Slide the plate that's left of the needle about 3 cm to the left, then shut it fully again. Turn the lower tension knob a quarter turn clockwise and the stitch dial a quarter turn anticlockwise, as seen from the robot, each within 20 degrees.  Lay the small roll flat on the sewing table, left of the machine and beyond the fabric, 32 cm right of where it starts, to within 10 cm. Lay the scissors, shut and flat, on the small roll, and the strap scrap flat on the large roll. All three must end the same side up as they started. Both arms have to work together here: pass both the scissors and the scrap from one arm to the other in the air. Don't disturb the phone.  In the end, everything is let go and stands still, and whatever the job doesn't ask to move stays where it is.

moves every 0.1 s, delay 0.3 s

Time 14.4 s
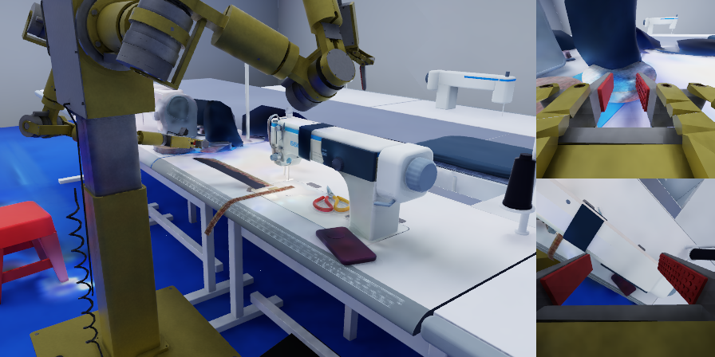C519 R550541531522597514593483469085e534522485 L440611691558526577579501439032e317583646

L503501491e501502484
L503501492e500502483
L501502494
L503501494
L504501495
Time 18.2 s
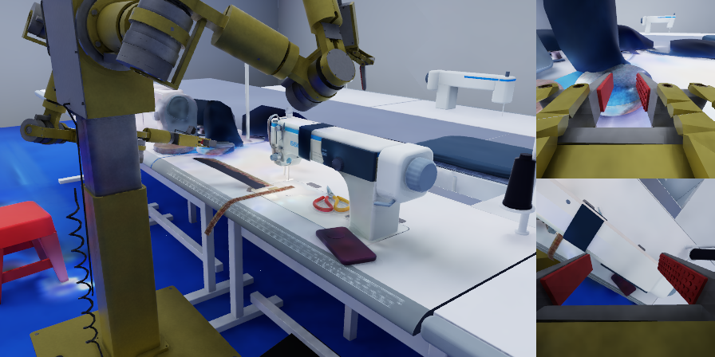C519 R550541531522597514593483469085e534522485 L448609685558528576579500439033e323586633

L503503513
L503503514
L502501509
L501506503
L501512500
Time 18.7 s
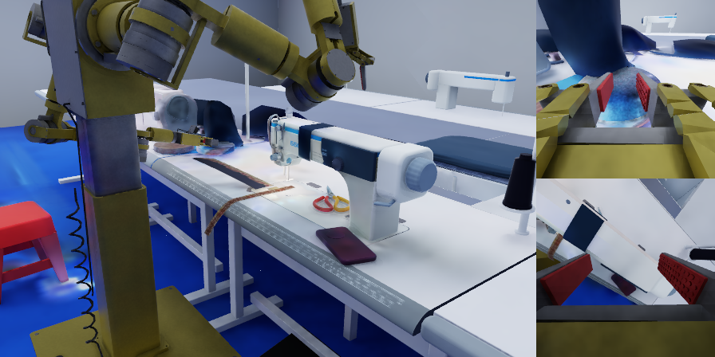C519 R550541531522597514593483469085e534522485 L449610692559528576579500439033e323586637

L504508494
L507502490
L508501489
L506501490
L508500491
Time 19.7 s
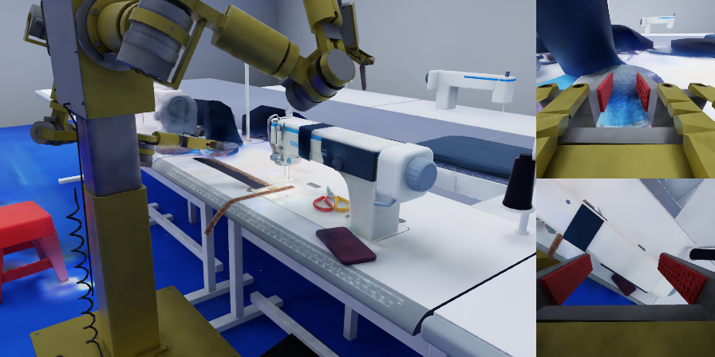C519 R550541531522597514593483469085e534522485 L455611688559526577579501439033e329587635

L507501494
L507500496
L511501494500501500500
L512500493500502500500
L513500493
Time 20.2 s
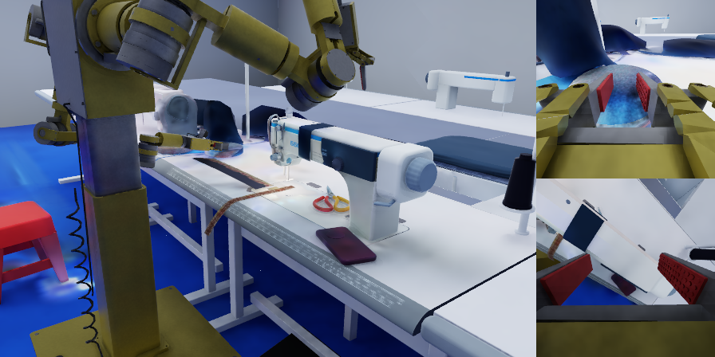C519 R550541531522597514593483469085e534522485 L460611684561526575577501437033e333588634

L513501493500502500500
L513501493499503500500
L513500494
L512500493500502500500
L512500492500503499500
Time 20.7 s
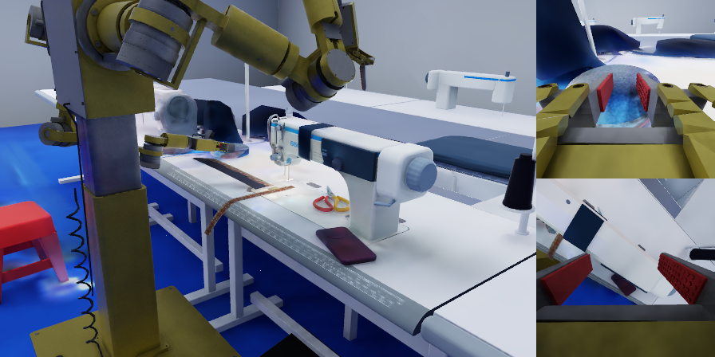C519 R550541531522597514593483469085e534522485 L467612681563526573575501434033e337588633

L512500492500503499500
L511500492
L512501492500502500500
L512501491499503500500
L511500492500503500500
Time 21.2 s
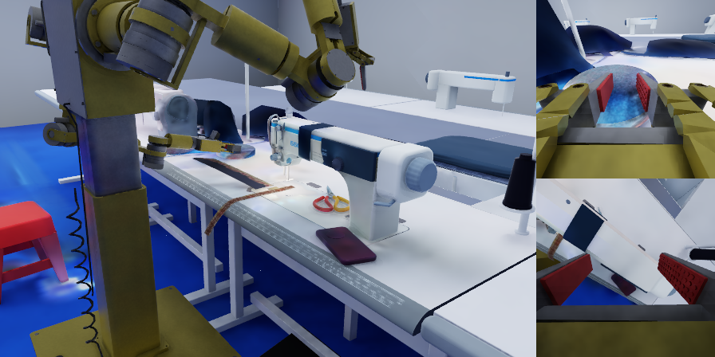C519 R550541531522597514593483469085e534522485 L473612677567526570572501431033e341588633

L508500494
L508500493500502500500
L510500491
L510501491500502501500
L510500490500503500500
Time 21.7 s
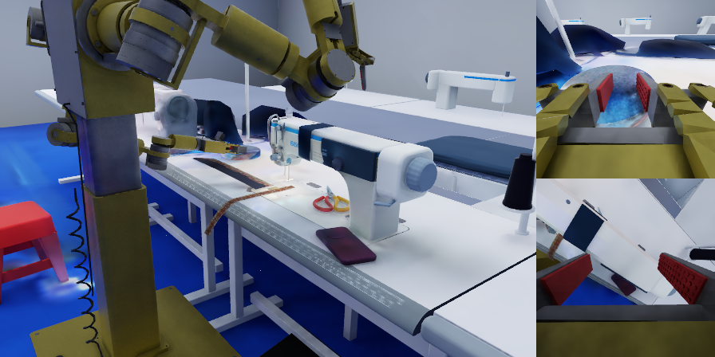C519 R550541531522597514593483469085e534522485 L479612673570526567569500428033e344588633

L510500490500503500500
L510500490500503500500
L510500490
L508501492500502500500
L507501491500503501500
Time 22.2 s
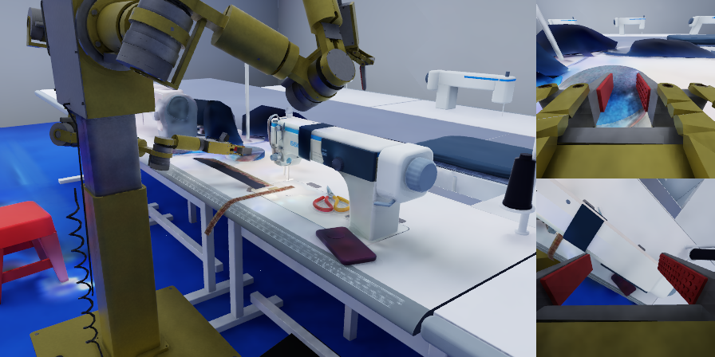C519 R550541531522597514593483469085e534522485 L484612668573526564566500425033e347588632

L508500490500503500500
L509500489500503500500
L509500489500503500500
L509500489500503500500
L509500489500503500500
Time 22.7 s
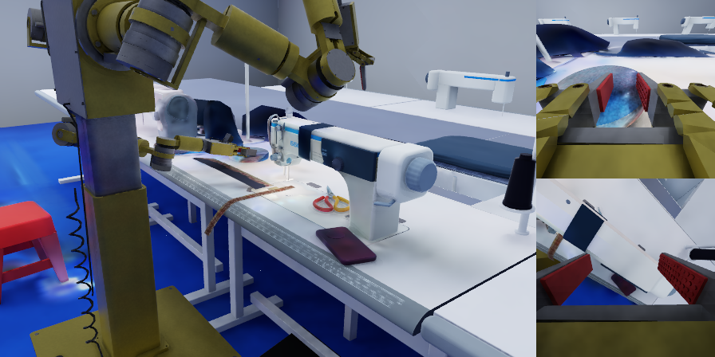C519 R550541531522597514593483469085e534522485 L488612662576526560562500422033e350587632

L509500488500503500500
L506500492
L505500492500503500500
L507500490500504500500
L508500488500503500500e502500494
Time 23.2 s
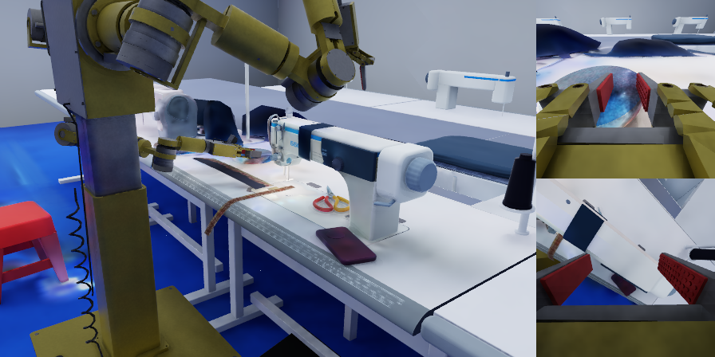C519 R550541531522597514593483469085e534522485 L493612657579526556558500419033e352587632

L508501488500503500500e503500493
L508501488500503501500
L508500489500503500500
L509500488499503500500
L506500492
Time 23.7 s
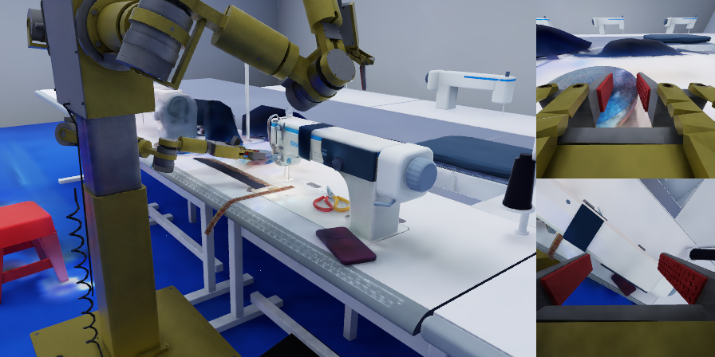C519 R550541531522597514593483469085e534522485 L497612651582526551553501415033e353587630

L502493497
L500486500
L493479495498503503467
L487474490496506506467
L481473486494509509479
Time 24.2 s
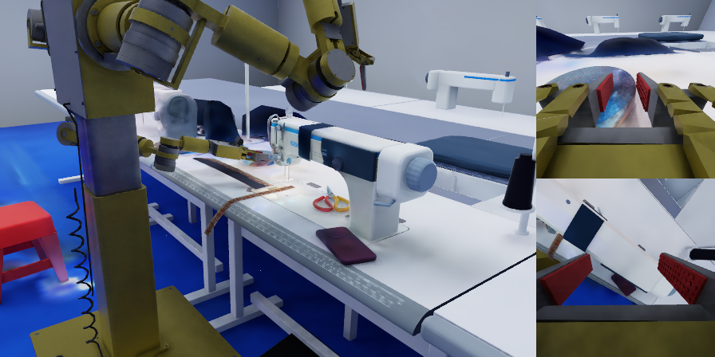C519 R550541531522597514593483469085e534522485 L500611647583527548550501413033e354587629

L479472483494511511500
L488482489495506506500e497500496
L498494496e499500494
hold
hold
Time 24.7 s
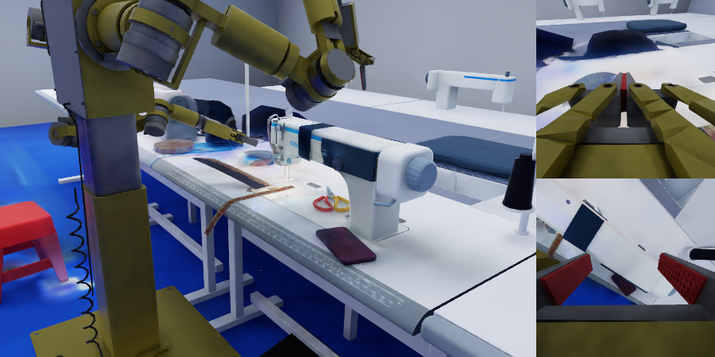C519 R550541531522597514593483469085e534522485 L492597641584542534538501407000e350588628

hold
L501500500501501500500e500500502
L504502498501503502500e503500505
L507505496502505504500e509499510
L511507493504508505500e512498515
L514509491505511507500e515497519
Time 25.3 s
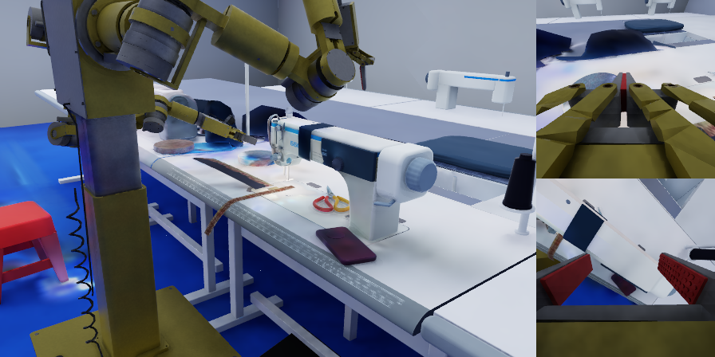C519 R550541531522597514594483469085e534522485 L492597640584544533536501407000e350587628

L515509490506513508500e519495522
L515508488506515508500e521494525
L515509487507517509500e522492528
L514508487508519509500e524489529
L511506486508520509500e524487530
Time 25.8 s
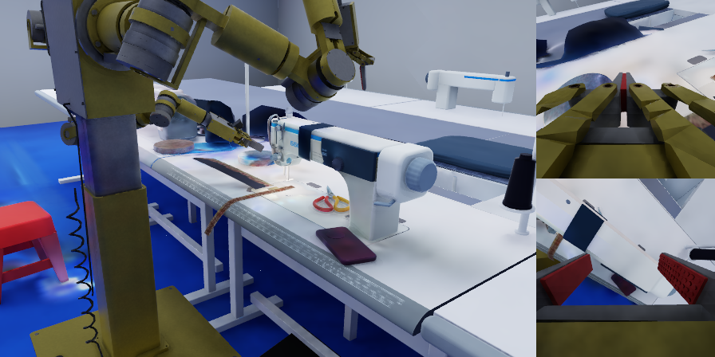C519 R550541531522597514594483469085e534522485 L498602634583553520517511402000e358586636

L509504488509520508500e525484530
L507503488508521508500e525482530
L503501488508521508500e524480528
L501498490508520507500e523479527
L499496491507519506500e520479524
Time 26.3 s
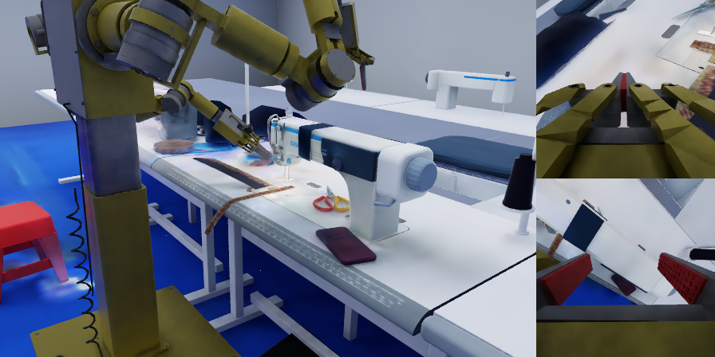C519 R550541531522597514594483469085e534522485 L503607625576565499476526406000e371579651

L497495492506518505500e518479523
L496494493505516504500e514481520
L496494495504514503500e513482517
L496493497503512502500e510485514
L496495498503509502500e507489510
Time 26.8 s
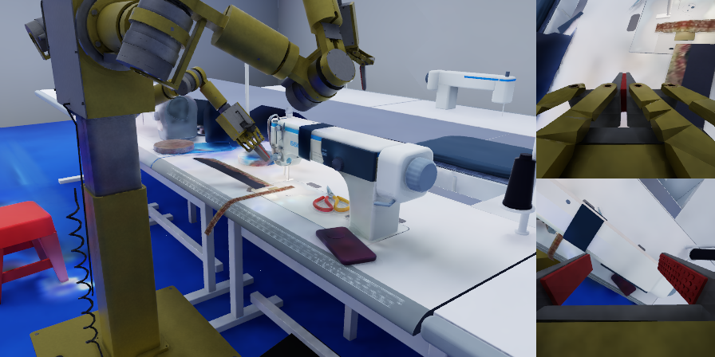C519 R550541531522597514594483469085e534522485 L502607619563575482441532426000e381569663

L499497499502504501500e505493505
Le502497502
hold
hold
hold
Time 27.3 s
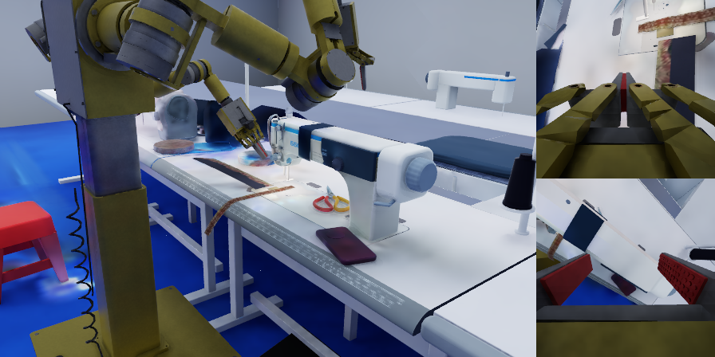C519 R550541531522597514594483469085e534522485 L500604617557578476429533438000e386562669

hold
L501503499499501502500e503498500
L504510495496503506500e510494496
L507514488492504510500e519490491
L507511479487505511500e524486488
L507504472485506510500e524485487
L506497472486505508500e521486487
L504494479489503505500e514490491
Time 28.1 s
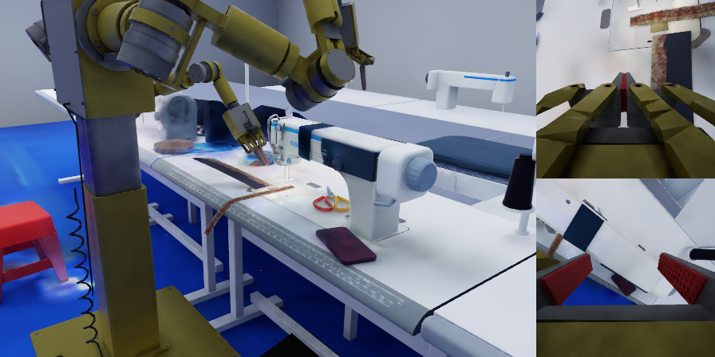C519 R550541531522597514594483469085e534522485 L501611614546582467422519440000e391559667

L502496491496500502500e505496497
hold
hold
hold
hold
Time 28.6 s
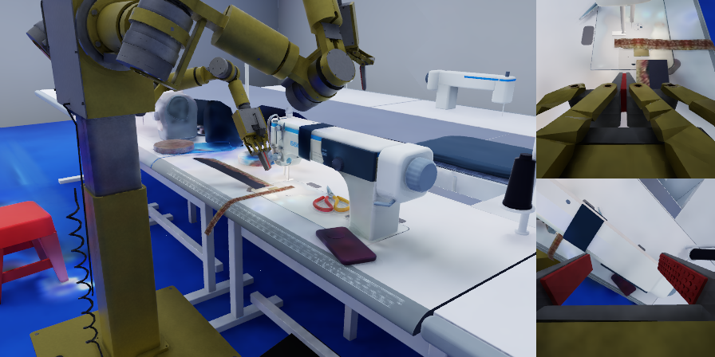C519 R550541531522597514594483469085e534522485 L503611605535579450418500443000e399554662

L507503491e506497493
L521510471499500500500e519491477
L529513456e527486465
L522509463e522486471
L508504484e509493487
L502499495
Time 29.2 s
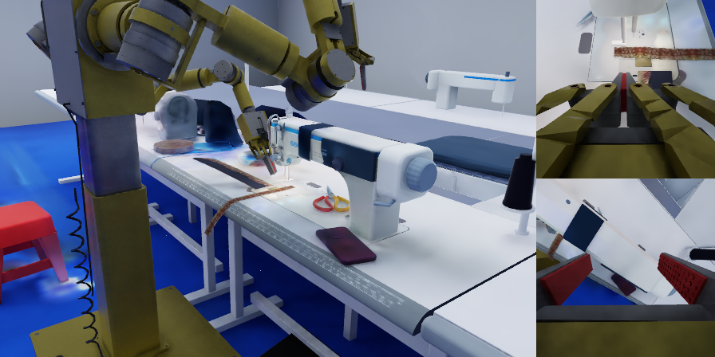C519 R550541531522597514593483469085e534522485 L509613596535579449418499442000e402553657

hold
hold
hold
hold
L500501500
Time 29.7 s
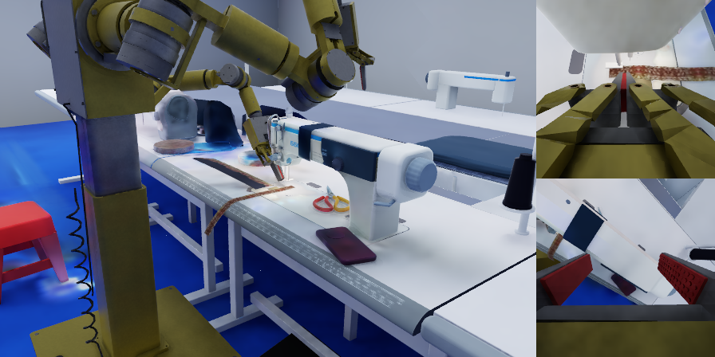C519 R550541531522597514593483469085e534522485 L513614588535578449418500443000e408549650

L500502500
L500502500
hold
L500501500e501495506
L500503500e501495507
L499504501
hold
L500501500
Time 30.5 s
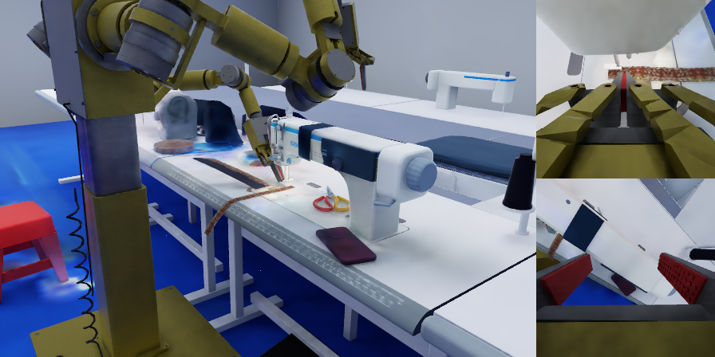C519 R550541531522597514593483469085e534522485 L513615588535578449418500443000e408549651

L500502500
L500502500
hold
L500502500
L500503500
L500503500
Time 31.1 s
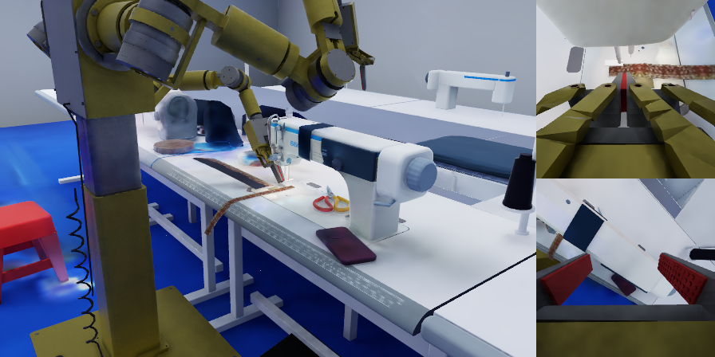C519 R550541531522597514593483469085e534522485 L513616588535578449418500443000e408549652

hold
L500501500
L500502500
L500502500
L500502500
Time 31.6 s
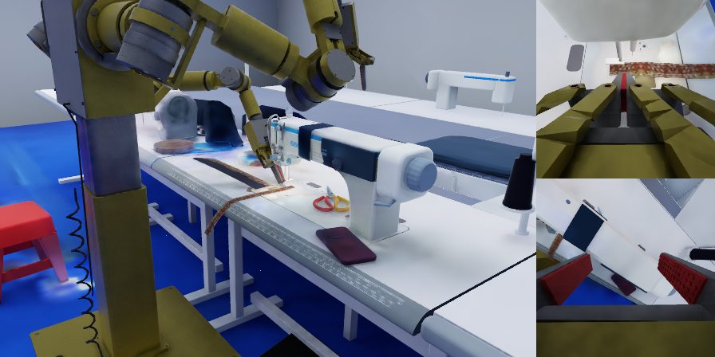C519 R550541531522597514593483469085e534522485 L513616589536578449418500443000e408549652

L500502499
L500502499
L500502500
hold
hold
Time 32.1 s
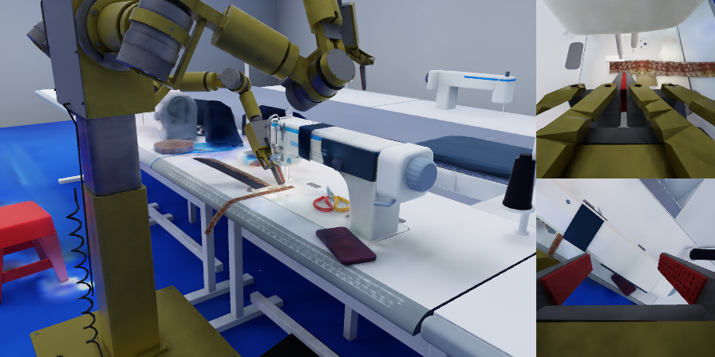C519 R550541531522597514593483469085e534522485 L513618589536578449418500443000e408549652

hold
L500499500
L499498500
L499498501
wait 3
L499501501
L498502503
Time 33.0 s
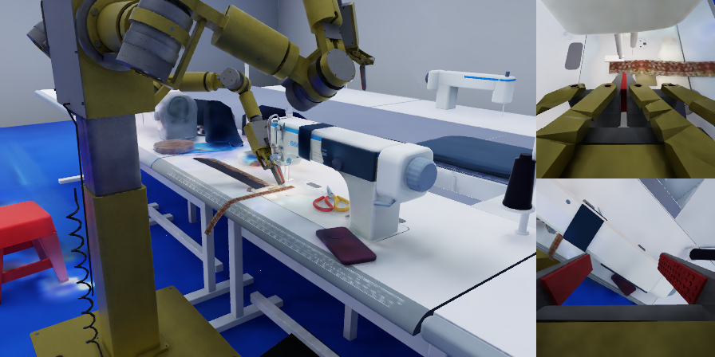C519 R550541531522597514593483469085e534522485 L513617589536578449418500443000e407549652

L496503505
L496503506
L496503506
L496501505
L496500505
L497501504
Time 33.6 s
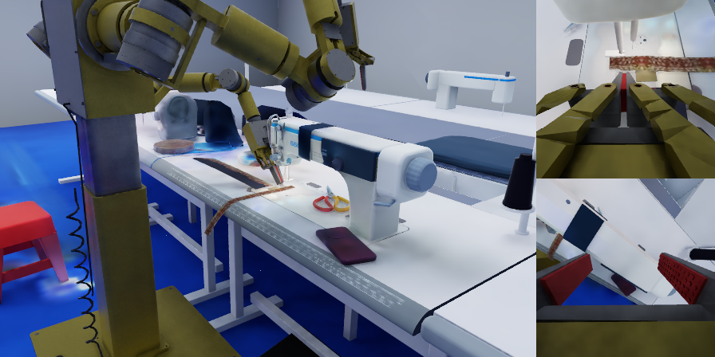C519 R550541531522597514593483469085e534522485 L512618591536578449418501443000e406550653

L498501503
L497500503
L497500504
L498501503
L498501503
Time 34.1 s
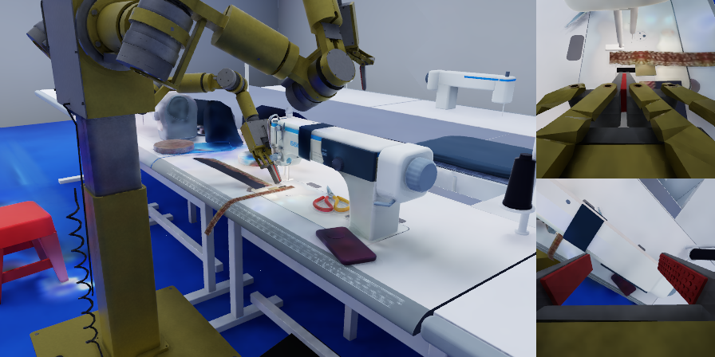C519 R550541531522597514594483469085e534522485 L510618593536578449418501443000e405551655

L498500503
L498500502
L498501502
L498501502
L499500502
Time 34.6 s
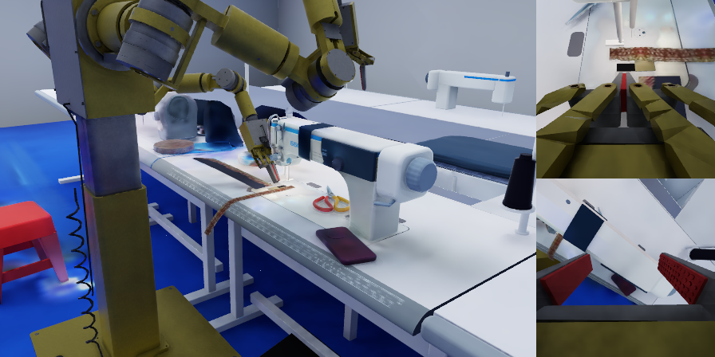C519 R550541531522597514594483469085e534522485 L509618594536578449418501443000e403552657

L499500502
L498500502
L498500502
L499501502
L499501503
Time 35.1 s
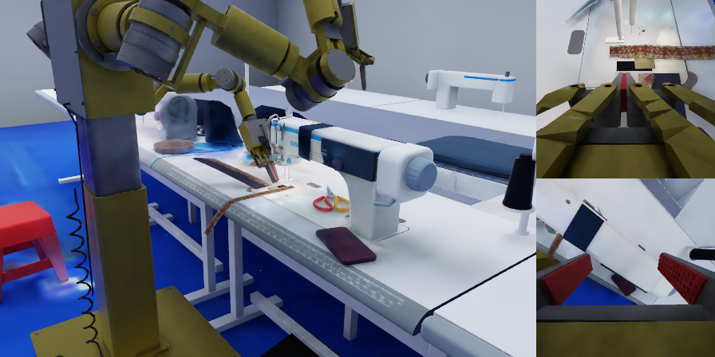C519 R550541531522597514594483469085e534522485 L508618595536578449418501443000e403552658

L498501503
L498500502
hold
hold
hold
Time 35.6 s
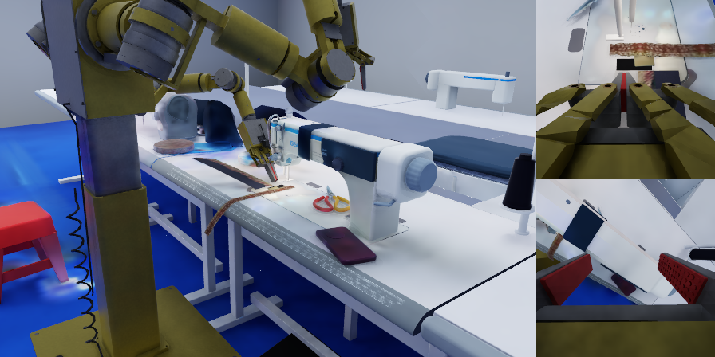C519 R550541531522597514594483469085e534522485 L508618596536578449418501443000e402553658

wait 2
L499500501
L499501502
L499501502
L499500502
L498501502
L498501503
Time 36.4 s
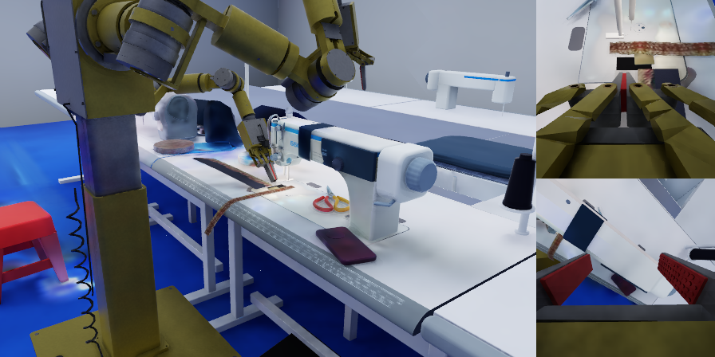C519 R550541531522597514594483469085e534522485 L507618597536578449418500443000e402553659

L499500502
hold
hold
hold
hold
